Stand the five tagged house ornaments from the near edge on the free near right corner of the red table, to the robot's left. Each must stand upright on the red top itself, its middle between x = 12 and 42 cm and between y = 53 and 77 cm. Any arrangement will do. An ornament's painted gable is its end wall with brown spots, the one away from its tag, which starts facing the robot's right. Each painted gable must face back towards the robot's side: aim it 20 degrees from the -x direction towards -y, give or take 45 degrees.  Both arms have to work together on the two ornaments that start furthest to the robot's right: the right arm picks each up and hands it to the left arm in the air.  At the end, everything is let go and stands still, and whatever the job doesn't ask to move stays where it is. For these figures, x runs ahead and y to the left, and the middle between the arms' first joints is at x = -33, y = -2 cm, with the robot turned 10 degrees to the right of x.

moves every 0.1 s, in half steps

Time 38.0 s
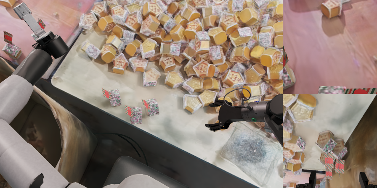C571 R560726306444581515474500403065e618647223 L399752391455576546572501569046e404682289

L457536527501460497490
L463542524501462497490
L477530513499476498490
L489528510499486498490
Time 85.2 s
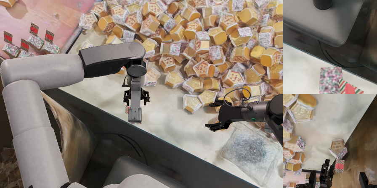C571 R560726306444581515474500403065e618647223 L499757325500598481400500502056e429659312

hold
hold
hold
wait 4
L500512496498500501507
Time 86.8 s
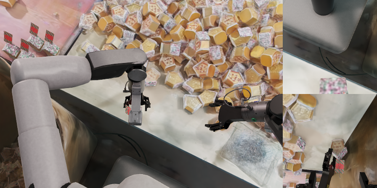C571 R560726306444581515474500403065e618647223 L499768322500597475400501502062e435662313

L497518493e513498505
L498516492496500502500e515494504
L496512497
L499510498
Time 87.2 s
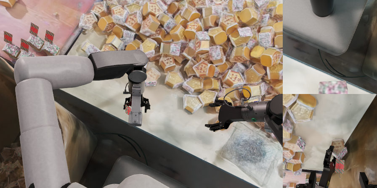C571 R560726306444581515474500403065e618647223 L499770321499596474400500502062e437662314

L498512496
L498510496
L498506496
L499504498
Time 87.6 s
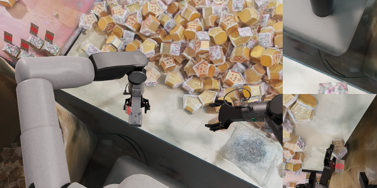C571 R560726306444581515474500403065e618647223 L499772321499596473400500502062e437663314

hold
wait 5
L500500500498500501460
L500500500498500501460
L499500498500500500460
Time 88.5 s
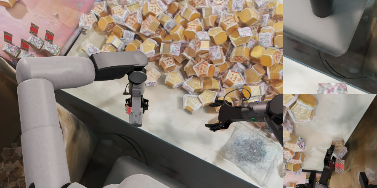C571 R560726306444581515474500403065e618647223 L499772321499596473400500502046e437663314

L499500498500500500460
L499500498499500498460
L500500500500500500460
hold
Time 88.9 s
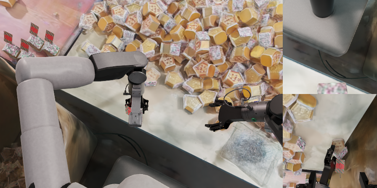C571 R560726306444581515474500403065e618647223 L499772321499596473400500502046e436662314

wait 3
L495472503502492499490
L491444504504484500490
L487420510506474499490
L487412515505468497490
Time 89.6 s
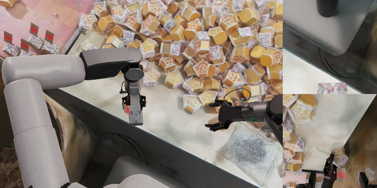C571 R560726306444581515474500403065e618647223 L496761321502597475401499488046e430658312

L483430521504462498490
L482452524504460498490
L482470524501460497490
L482476524499460498490
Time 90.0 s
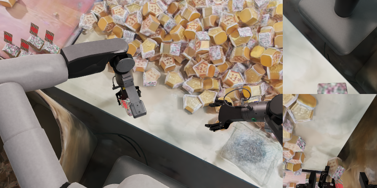C571 R560726306444581515474500403065e618647223 L492753326509597478408499461046e420654308

L481484526499460498490
L481486526499462498490
L480488529498460496490e474490481
L482488528500460496490e474490481
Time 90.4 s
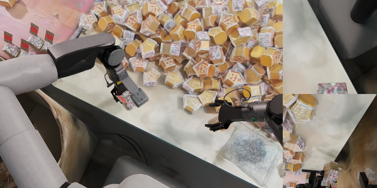C571 R560726306444581515474500403065e618647223 L488751331516597480423499437046e414653304

L477490531501460497490
L480490527499460498490
L479490530499460498490
L479490530501460497490
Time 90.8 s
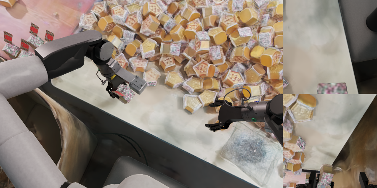C571 R560726306444581515474500403065e618647223 L483749336521597485444499417046e409653301

L475490532501460497490
L475490532500460496490
L474492534501460497490
L470492536501460497490
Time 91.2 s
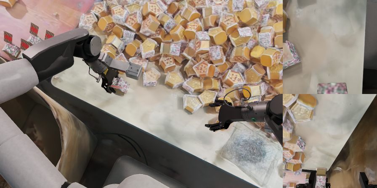C571 R560726306444581515474500403065e618647223 L478748342526596491469499405046e405654296

L469494537501460497490
L465494538501460497490
L464496537501460497490
L462496537502460499490
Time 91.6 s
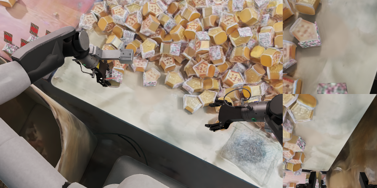C571 R560726306444581515474500403065e618647223 L471747349528596499498500400046e401655293

L461498538502460499490
L461498538501460497490
L461498538501460497490
L461498538502460499490
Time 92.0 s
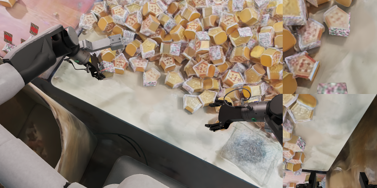C571 R560726306444581515474500403065e618647223 L464747356528596508526500403046e399656290

L461498538500460500490
L460498537500460500490
L459496539502460499490e493514490
L460498537502460499490e493514490
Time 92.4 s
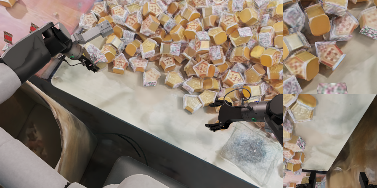C571 R560726306444581515474500403065e618647223 L456747364525595516552500415046e398657289

L459500535502458499490
L458502533500460500490
L460500532500460500490
L459500530502460499490
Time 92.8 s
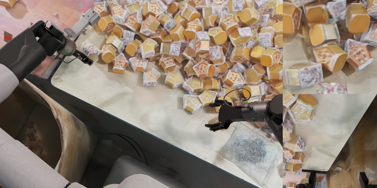C571 R560726306444581515474500403065e618647223 L449747369521595521573500431046e397658288

L462500522502462499490
L459502517501460502490
L459504512501460502490
L462506509500462500490
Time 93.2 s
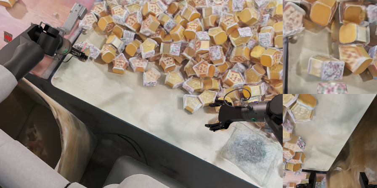C571 R560726306444581515474500403065e618647223 L441748373513595527590500457046e397659288

L460506505500460500490
L461506501501460502490
L463508495501460502490
L464510490500462500490
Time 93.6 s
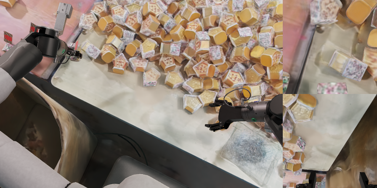C571 R560726306444581515474500403065e618647223 L434749373505595530599500485046e396659286

L464512488498462501490
L461512487498460501490
L464510488500460500490
L464510488498460501490
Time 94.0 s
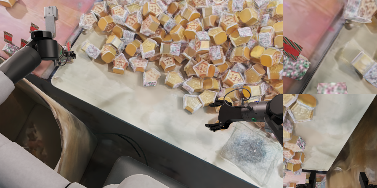C571 R560726306444581515474500403065e618647223 L428751371497596530599500510046e395659285

L463512487498460501490
L462512489500462500490
L464512488498462501490
L461512487498460501490
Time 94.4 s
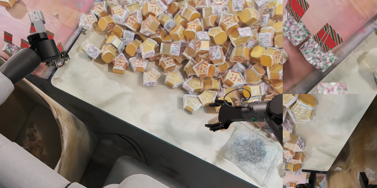C571 R560726306444581515474500403065e618647223 L420753368489596526591500540046e395660285

L464512490500460500490
L463518487497458499490
L455528484496452500490e500566487
L447536481497444499490e506568489
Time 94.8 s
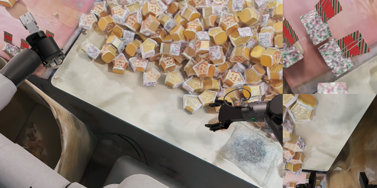C571 R560726306444581515474500403065e618647223 L416754369484596525583500556046e395666284

L442546485496442497490e510566493
L451548490496454497490
L472532497497472499490
L484520503498482501490
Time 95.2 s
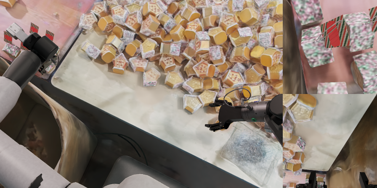C571 R560726306444581515474500403065e618647223 L407762367478596516561500579046e398676284

L488516508500484500490
L491516509502486499490e516536501
L490512507500490500490e514536498
L494514501499490498490
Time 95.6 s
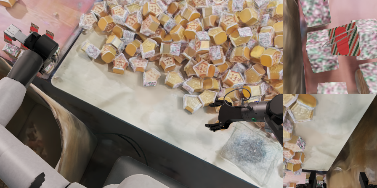C571 R560726306444581515474500403065e618647223 L405765368476596515554500584046e400682285

L494512501499492498490
L493510503500492500490
L494508505500492500490
L495508504500492500490e513524500
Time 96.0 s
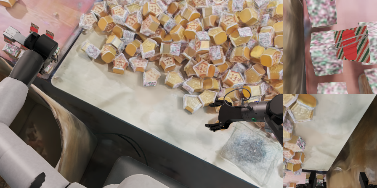C571 R560726306444581515474500403065e618647223 L403767369475596514550500587046e402684286

L496504502e510522498
L504504498
hold
hold
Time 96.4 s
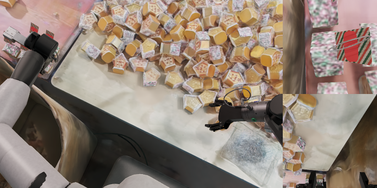C571 R560726306444581515474500403065e618647223 L403768369476596513548500588046e403686285

hold
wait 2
L500500500500500500514
L500500500500500500513
L500500500500500500511
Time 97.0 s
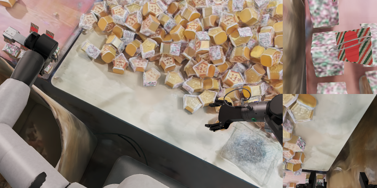C571 R560726306444581515474500403065e618647223 L403768369476596513548500588055e403686285

hold
hold
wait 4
L505472497500506500500
L511446495501512502500
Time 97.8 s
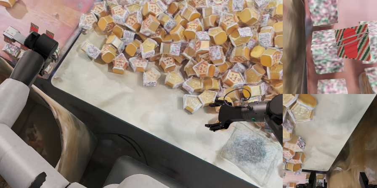C571 R560726306444581515474500403065e618647223 L404765368476596513550501586056e402685285

L520414500506520508500
L533400500509528509500
L547412511512532512500
L551432520514534516500e494488496
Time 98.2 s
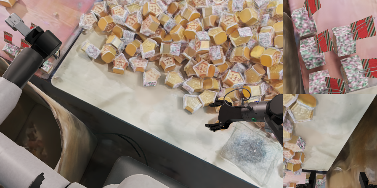C571 R560726306444581515474500403065e618647223 L411748370472593525566500575056e397677283

L561448522514536516500e501500502
L565454525515534513500
L542474514510520507500
L518490505503506501500
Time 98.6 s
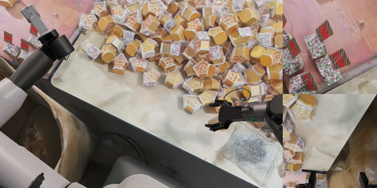C571 R560726306444581515474500403065e618647223 L420741373471588536578500562056e397677283

hold
hold
hold
hold
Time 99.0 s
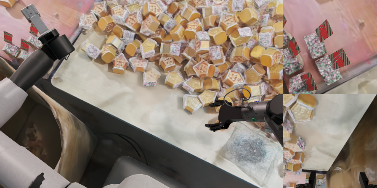C571 R560726306444581515474500403065e618647223 L420741373470588536578500563056e397677283

hold
hold
hold
hold
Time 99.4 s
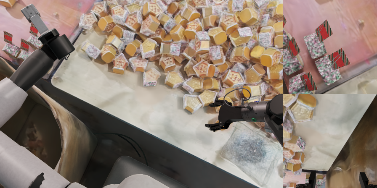C571 R560726306444581515474500403065e618647223 L420740373471588536578500562056e397677283

hold
hold
hold
hold
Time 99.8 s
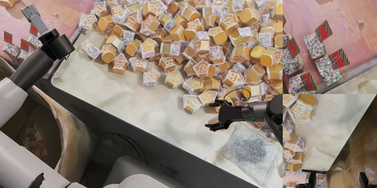C571 R560726306444581515474500403065e618647223 L420740373471588536578500562056e397677283

hold
hold
hold
hold
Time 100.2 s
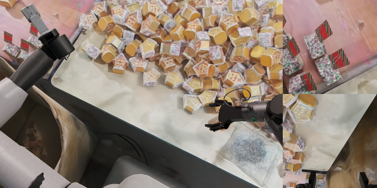C571 R560726306444581515474500403065e618647223 L420740373471588536578500562056e397677283

done
